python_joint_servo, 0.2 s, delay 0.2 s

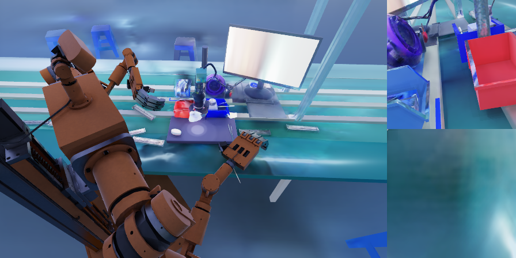R joints 112 -73 -123 -92 -60 21 79, 556 -186 2, 6 14 -99, -78 62 4, 108, tips -133 -34 144, -217 -156 115, -195 -188 112, -167 -214 99. L joints -100 -53 -119 89 -113 -135 -33, 405 428 102, 93 2 -37, 14 -94 31, 121, tips -131 38 143, -217 178 106, -191 209 105, -162 233 93. Camera 9 -557 845, 40 56 -72, 82 -58 0
right.servo_j([1.962, -1.281, -2.147, -1.607, -1.046, 0.366, 1.376])
right.gripper.move(0.108)
right.move_thumb(-0.133, -0.034, 0.144)
right.move_index(-0.217, -0.156, 0.115)
right.move_middle(-0.195, -0.188, 0.112)
right.move_ring(-0.167, -0.214, 0.099)
left.servo_j([-1.741, -0.917, -2.083, 1.557, -1.967, -2.363, -0.572])
left.gripper.move(0.121)
left.move_thumb(-0.131, 0.038, 0.143)
left.move_index(-0.217, 0.178, 0.106)
left.move_middle(-0.191, 0.209, 0.105)
left.move_ring(-0.162, 0.233, 0.093)

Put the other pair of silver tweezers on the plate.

right.servo_j([2.006, -1.110, -2.174, -1.754, -0.672, 0.367, 1.168])
right.gripper.move(0.076)
right.move_thumb(-0.132, -0.041, 0.141)
right.move_index(-0.179, -0.130, 0.130)
right.move_middle(-0.157, -0.161, 0.127)
right.move_ring(-0.133, -0.187, 0.115)
left.move_thumb(-0.131, 0.037, 0.143)
left.move_middle(-0.191, 0.208, 0.106)
left.move_ring(-0.161, 0.233, 0.093)
